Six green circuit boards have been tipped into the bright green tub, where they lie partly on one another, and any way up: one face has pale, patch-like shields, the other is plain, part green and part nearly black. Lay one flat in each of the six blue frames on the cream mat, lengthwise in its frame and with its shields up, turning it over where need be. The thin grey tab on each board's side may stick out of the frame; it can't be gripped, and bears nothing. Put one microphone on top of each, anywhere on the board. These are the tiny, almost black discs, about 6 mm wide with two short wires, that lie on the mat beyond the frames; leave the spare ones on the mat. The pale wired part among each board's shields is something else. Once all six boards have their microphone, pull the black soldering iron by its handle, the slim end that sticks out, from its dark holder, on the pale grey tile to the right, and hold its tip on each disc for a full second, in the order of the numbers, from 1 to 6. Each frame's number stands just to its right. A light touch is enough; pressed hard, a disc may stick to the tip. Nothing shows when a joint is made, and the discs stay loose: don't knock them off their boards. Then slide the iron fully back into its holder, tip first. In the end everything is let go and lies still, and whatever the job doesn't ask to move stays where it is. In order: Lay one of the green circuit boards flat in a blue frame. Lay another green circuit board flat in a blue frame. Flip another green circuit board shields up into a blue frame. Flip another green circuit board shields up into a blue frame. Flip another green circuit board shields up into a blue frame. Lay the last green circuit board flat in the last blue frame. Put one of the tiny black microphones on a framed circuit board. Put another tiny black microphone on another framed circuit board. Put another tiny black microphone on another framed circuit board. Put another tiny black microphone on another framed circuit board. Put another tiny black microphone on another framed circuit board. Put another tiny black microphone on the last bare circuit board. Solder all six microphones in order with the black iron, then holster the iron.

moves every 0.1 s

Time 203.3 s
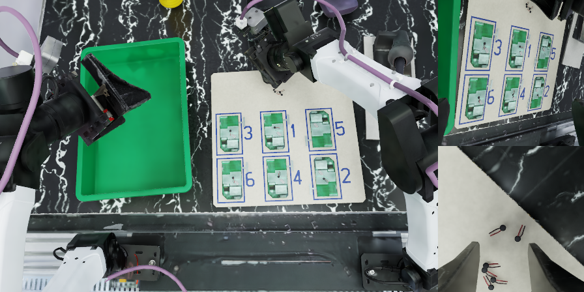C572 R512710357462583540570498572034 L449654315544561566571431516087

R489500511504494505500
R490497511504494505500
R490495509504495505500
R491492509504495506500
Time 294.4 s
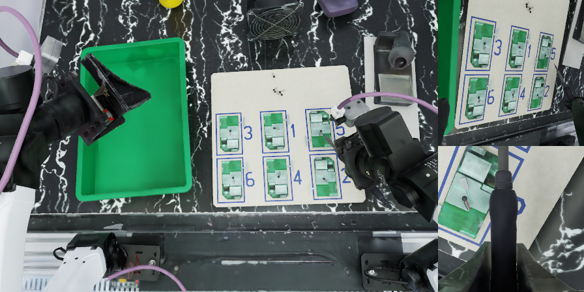C572 R550697296478588543588499547017 L449654315544561566571431516087

R499494521507497503490
R500493522507498503490
R500493522507498503490
R499493521507498502490
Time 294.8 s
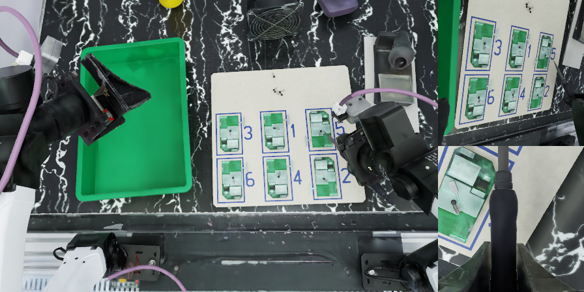C572 R551699298478588541588500548017 L449654315544561566571431516087

R497491519507498503490
R495489518508498503490
R495488517508498504490
R494488517508499503490
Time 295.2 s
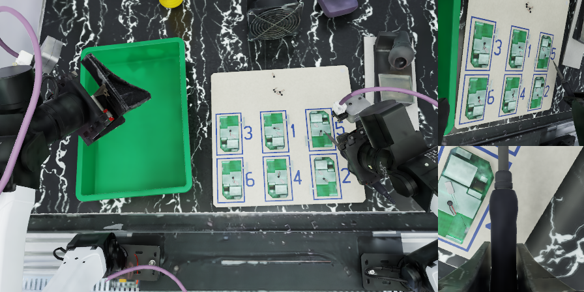C572 R552699298478589541588500548017 L449654315544561566571431516087

R495488517508499503490
R495488516508499503490
R496490513506499502490
R497491509505500502490
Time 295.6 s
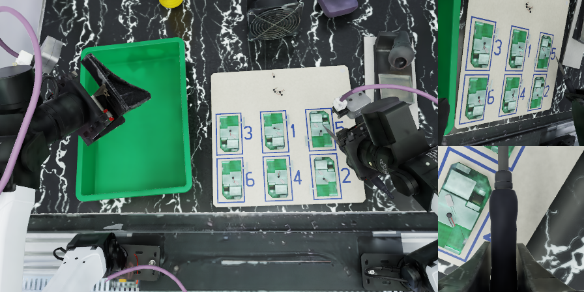C572 R551698301476586545587499549017 L449654315544561566571431516087

R497493506503500501490
R498494504
R499494503
R499494502
